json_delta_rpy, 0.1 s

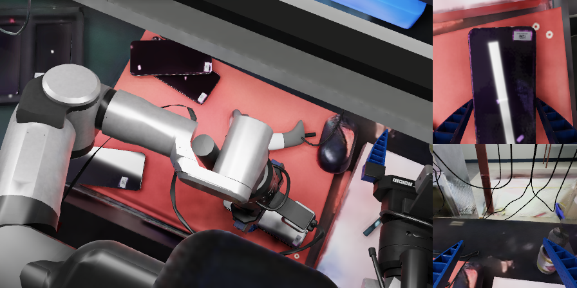R 433 -223 243, 95 14 -30, 14 -99 -2, 102. L 258 -30 91, -4 -25 -97, -99 14 0, 80. Camera 109 8 1142, 21 9 -97, 39 -92 0

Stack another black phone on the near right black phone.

{"left": {"grip": 0.39}}
